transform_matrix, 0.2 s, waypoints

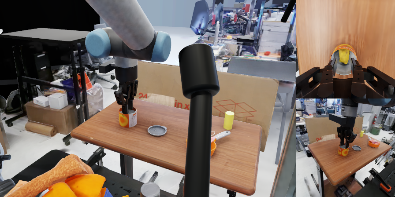R 623 172 70, -1 0 -100, 99 11 -1, 30. Camera 3 -262 446, 79 45 -42, 49 -87 0
matrix: -0.111 0.994 -0.005 0.623 0.994 0.111 0.000 0.172 0.001 -0.005 -1.000 0.070; gripper: 0.030

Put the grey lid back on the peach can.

matrix: -0.113 0.994 0.002 0.623 0.994 0.113 -0.002 0.154 -0.002 0.002 -1.000 0.101
